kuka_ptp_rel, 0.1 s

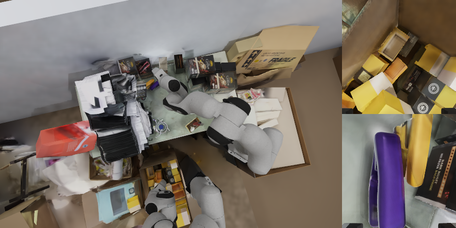R joints 15 48 -12 -102 7 180 -37, 736 -167 81, 52 -7 -85, 85 -7 52, 64. L joints 48 31 0 -161 -2 192 92, 213 450 -22, -1 0 -100, 5 -100 0, 74. Camera 448 41 1137, 6 -7 -100, -74 -68 1

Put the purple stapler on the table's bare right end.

R: PTP_REL {A1 -0.13, A2 0.56, A3 0.13, A4 0.37, A5 -0.03, A6 0.20, A7 -0.08}
R: GRIP(65.2)
L: GRIP(73.7)
